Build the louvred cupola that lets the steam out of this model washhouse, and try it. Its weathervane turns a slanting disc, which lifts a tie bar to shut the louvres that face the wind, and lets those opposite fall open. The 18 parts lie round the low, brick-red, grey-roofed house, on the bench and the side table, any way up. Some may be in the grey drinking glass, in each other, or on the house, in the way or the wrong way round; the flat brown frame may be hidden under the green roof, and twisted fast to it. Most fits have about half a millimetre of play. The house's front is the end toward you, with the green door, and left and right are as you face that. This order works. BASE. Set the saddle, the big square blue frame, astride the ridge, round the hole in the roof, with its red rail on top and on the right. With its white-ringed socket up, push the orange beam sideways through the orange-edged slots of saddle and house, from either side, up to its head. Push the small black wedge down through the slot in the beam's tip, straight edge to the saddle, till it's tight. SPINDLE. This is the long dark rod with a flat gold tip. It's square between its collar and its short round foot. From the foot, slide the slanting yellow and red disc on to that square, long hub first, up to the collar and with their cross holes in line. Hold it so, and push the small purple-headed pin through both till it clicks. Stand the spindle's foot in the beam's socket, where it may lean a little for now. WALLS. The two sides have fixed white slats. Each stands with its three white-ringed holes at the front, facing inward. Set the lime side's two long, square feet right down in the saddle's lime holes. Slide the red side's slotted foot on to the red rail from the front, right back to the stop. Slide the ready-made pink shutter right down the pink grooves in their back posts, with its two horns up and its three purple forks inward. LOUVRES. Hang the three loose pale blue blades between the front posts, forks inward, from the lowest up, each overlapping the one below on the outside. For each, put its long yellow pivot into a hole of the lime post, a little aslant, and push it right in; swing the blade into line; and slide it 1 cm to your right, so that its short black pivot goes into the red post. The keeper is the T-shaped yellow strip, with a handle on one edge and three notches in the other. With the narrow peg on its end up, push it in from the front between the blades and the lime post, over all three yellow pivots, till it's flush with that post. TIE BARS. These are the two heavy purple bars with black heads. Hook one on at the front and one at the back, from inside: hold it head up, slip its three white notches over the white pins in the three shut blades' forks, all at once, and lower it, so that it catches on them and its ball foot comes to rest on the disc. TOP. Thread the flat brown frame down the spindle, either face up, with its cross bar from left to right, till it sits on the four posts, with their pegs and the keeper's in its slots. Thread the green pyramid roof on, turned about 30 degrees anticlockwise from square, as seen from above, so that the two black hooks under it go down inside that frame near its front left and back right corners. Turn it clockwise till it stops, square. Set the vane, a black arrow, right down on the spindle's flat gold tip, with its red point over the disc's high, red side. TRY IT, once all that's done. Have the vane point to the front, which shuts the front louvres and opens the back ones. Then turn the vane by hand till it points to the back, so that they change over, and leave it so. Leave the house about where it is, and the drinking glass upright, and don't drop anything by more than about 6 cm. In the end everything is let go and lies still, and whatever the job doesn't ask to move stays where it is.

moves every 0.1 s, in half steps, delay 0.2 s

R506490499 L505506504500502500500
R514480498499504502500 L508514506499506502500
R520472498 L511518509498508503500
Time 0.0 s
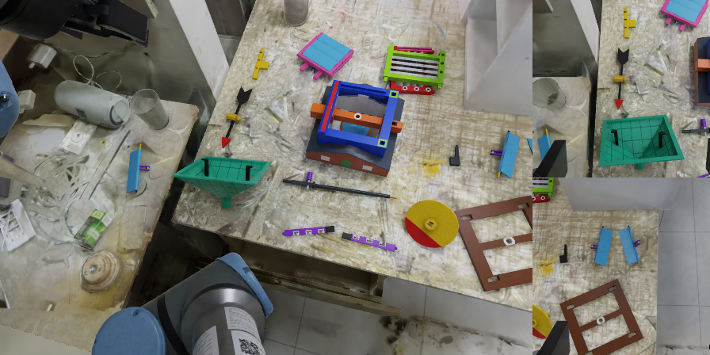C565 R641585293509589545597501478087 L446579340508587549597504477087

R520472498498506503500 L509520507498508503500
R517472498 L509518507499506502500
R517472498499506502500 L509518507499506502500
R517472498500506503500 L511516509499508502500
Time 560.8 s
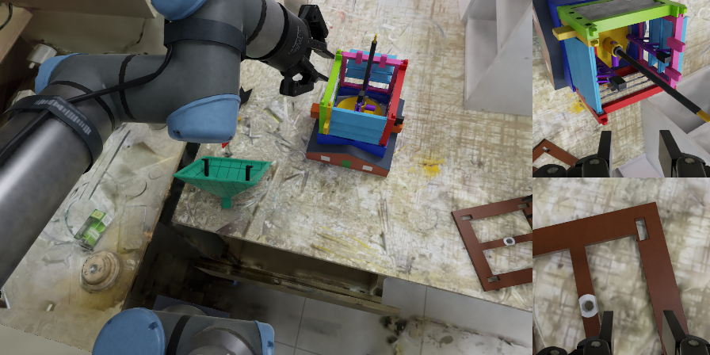C565 R625698310463593496501505600033 L516619355549581531531450581032

R519516482503490500500 L495484493508500503500
R515514481502492501500 L495486493508500503500
R515512484502494501500 L497488495506498502500
R513510487502494501500 L497490495506498502500
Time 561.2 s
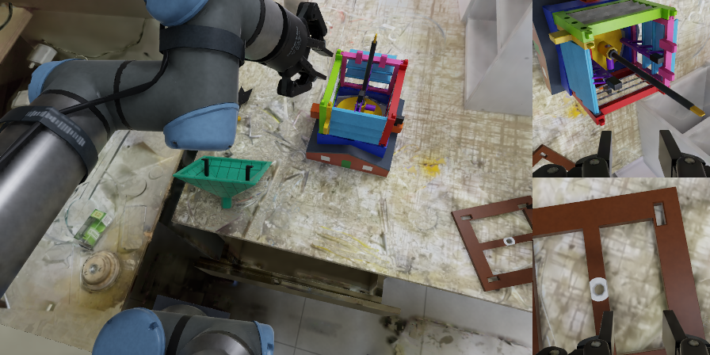C565 R628700307463593495495503600033 L515617354548581535532447578032

R513510487501494498500 L497490495
R509508492 L498490496504500501500
R509508492500496500500 L497492498504500501500
R507506491502496501500 L497492498506500502500
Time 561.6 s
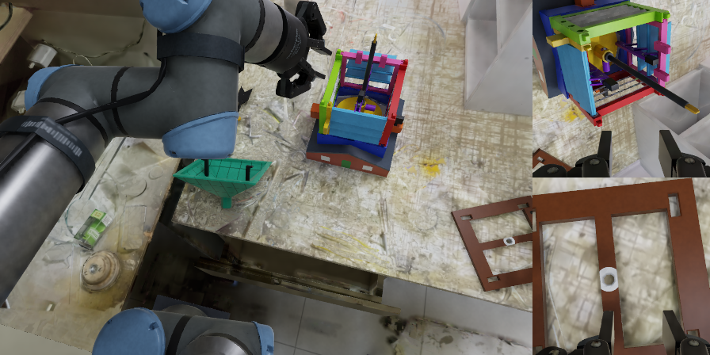C565 R630702305463593495491502600033 L515615353547580537532445577032

R510506490 L495492496
R506506492502496501500 L497492498
R506506492 L497494498503500502500
R507504495500496500500 L497494498
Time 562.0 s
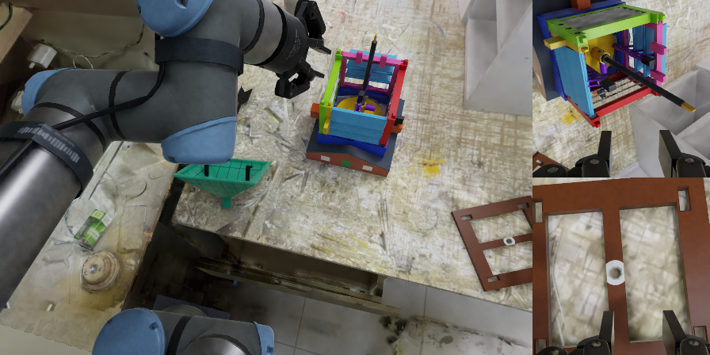C565 R632703304463593494489501599033 L514614352546580539532444576032

R508504493 L498492499504500501500
R507504495 L500494497
R505504494500498500500 L500494497504500501500
R504504495 L497494498
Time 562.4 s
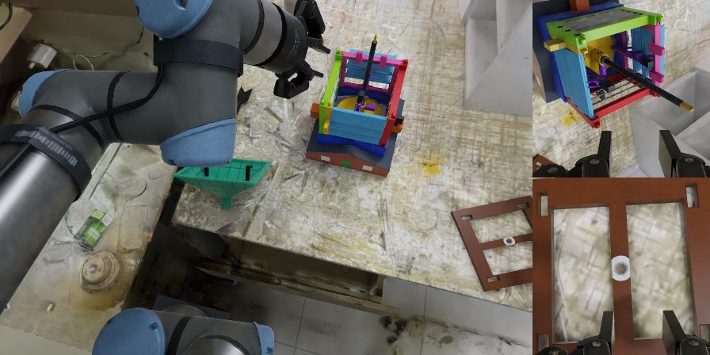C565 R633704303463593494487501599033 L514613352546579541532443575032

R504504495 L497496498
R505502497500498500500 L498496499
R505502497
R507502495 L498496499502500501500
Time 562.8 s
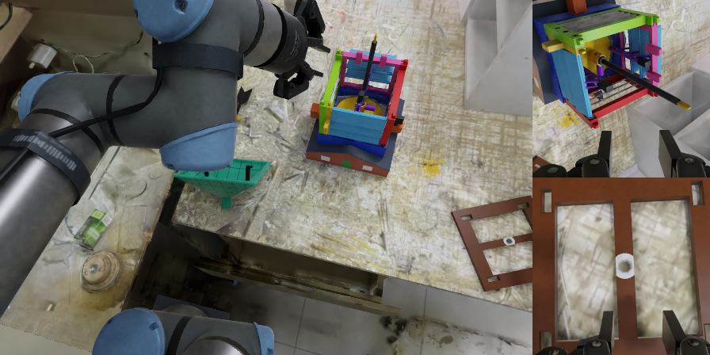C565 R633705302463593493485501599033 L514612352545579542533442574032

R505504494503498500500 L498494499
R504504495 L497494498
R504504495 L498494499504500501500
R504504495 L498494499
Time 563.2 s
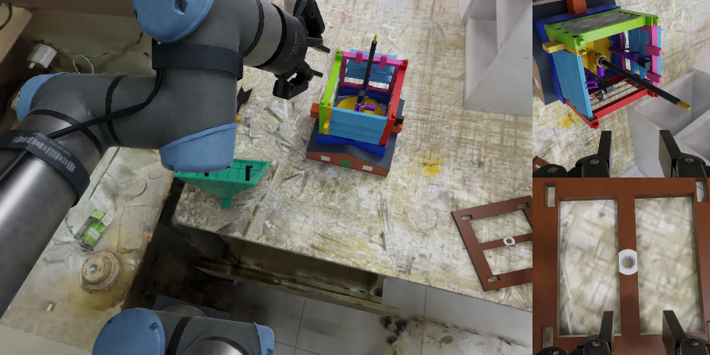C565 R634705302463593494484500599033 L513612352545579542533442574032

R504504495500498500500 L497496500
R502502497
hold
hold
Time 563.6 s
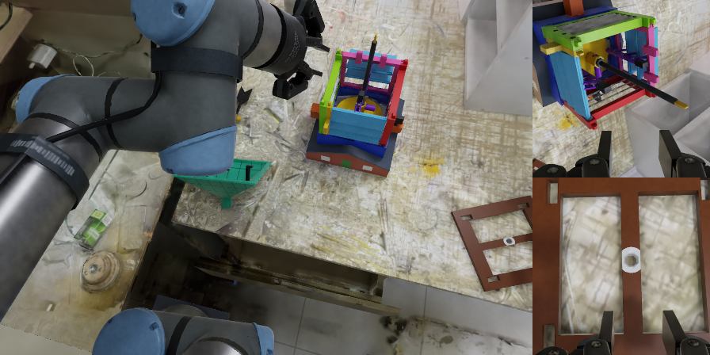C565 R634706301463593493483500599033 L513611352545578543533441573032

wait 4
R498506499
R496514499
R493520499
R488522498
R488522498
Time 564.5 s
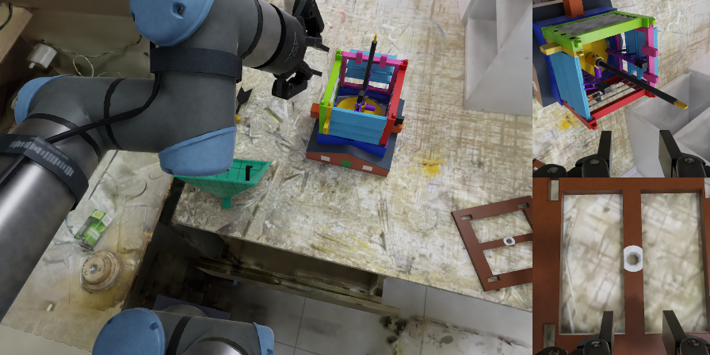C565 R634708301463593494483500599033 L513611351545578543533440573032

R488522498
R491520498
R491514498
R493514499
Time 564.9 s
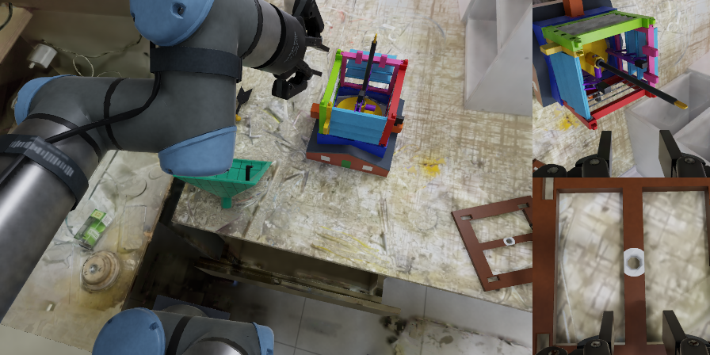C565 R633711301464593494483500599033 L513611351545578543533441573032

R493512499
R493514499
R493512499
R493512499
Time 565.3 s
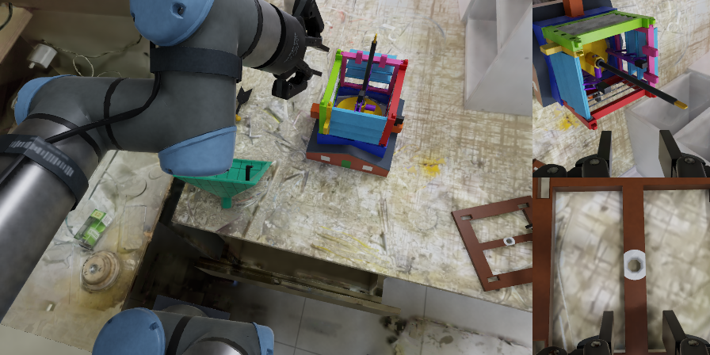C565 R632713300464593494483500599033 L513611351545578543533441573032

R494510498
R494510498
R493508499
R493508499
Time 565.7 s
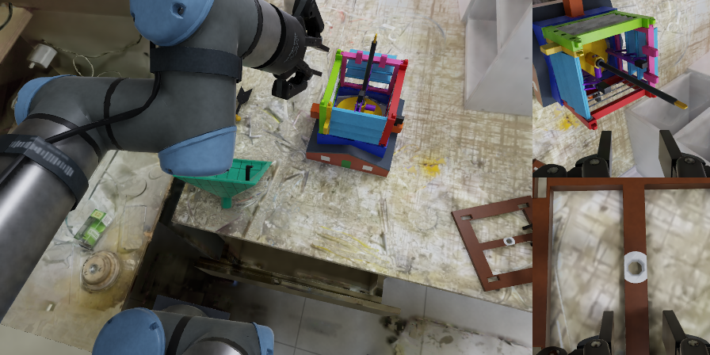C565 R631715300464593494483500599033 L513611351545578543533441573032

R494506501
R496508499
R496506499
R496506499
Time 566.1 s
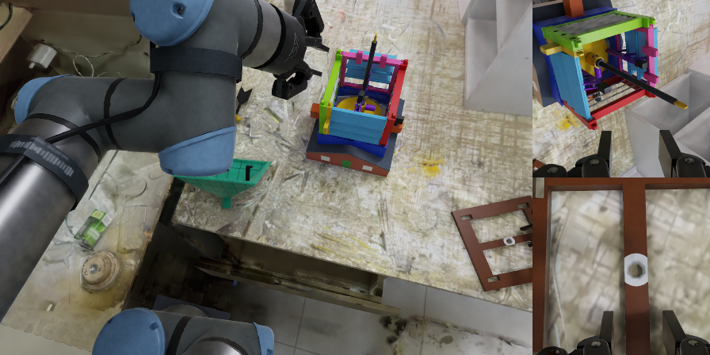C565 R631716300463593494483500599033 L513611351545578543533441573032

R496506499
R496506499
R496506499
R494506501
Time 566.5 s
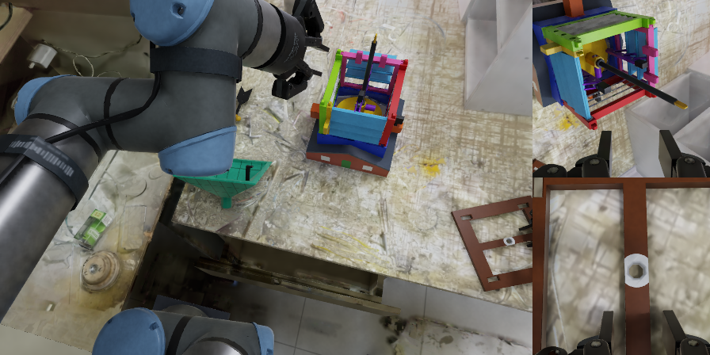C565 R630717300464593494483500599033 L513611351545578543533441573032

R494508501
R496506499
R496504499
R496502499
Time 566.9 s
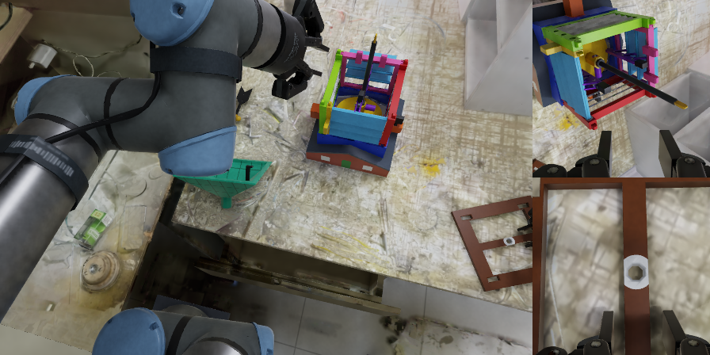C565 R630718300464593494483500599033 L513611351545578543533441573032

R496502499499500502493
R496502499499500502493
R497502500500500500468
R500500500500500500474
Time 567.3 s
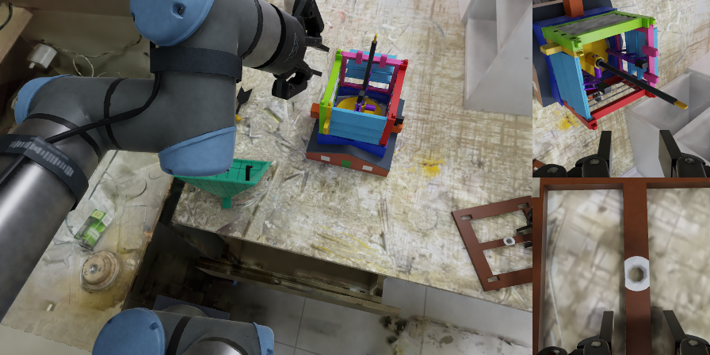C565 R629718300463593493483501599027 L513611351545578543533441573032

R500500500500500500475
R500500500500500500483
R500500500500500500483
R500500500500500500483
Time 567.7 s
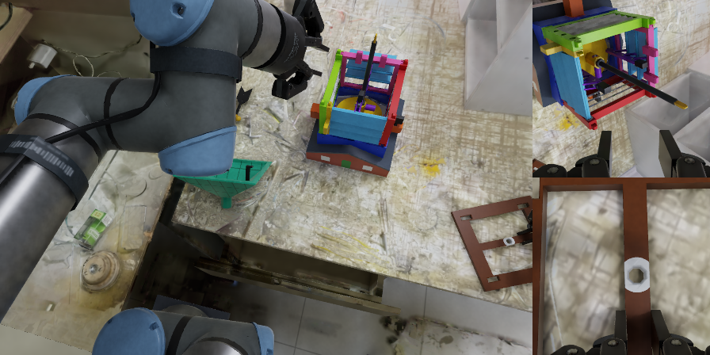C565 R629718300463593493483500599017 L513611351545578543533441573032

hold
hold
hold
R500488500
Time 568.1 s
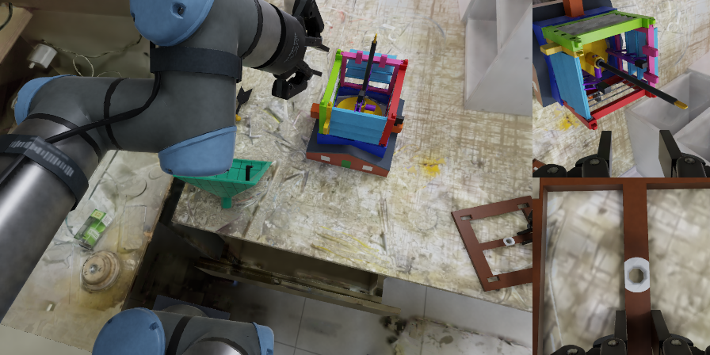C565 R629718300463593493483500599017 L513611351545578543533441573032

R500478500
R500462500
R500456500
R491444508500502500490
R481438518
R460424537500508500490
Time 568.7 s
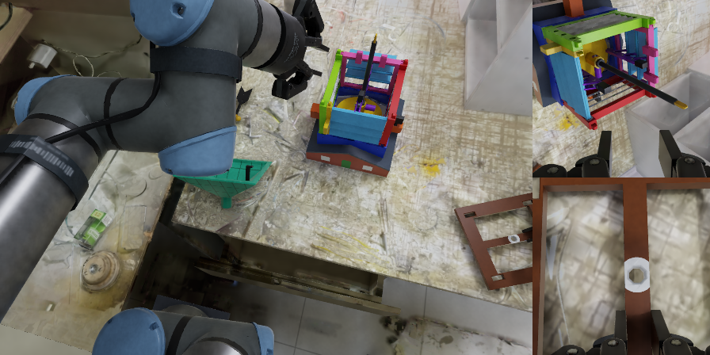C565 R629711300463593493483500599017 L513611351545578543533441573032

R449414548500510500490
R441404558500512500490
R441404558500510500490
R441400558500510500490
